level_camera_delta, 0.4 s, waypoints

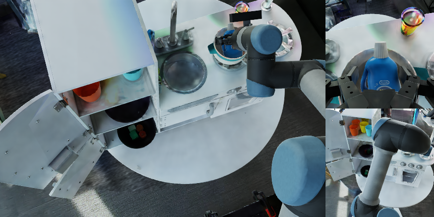R 234 1035 564, -13 87 48, 98 6 17, 70. Camera 1119, 0 96 29, 100 0 0

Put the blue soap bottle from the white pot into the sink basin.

R500502503501500500496
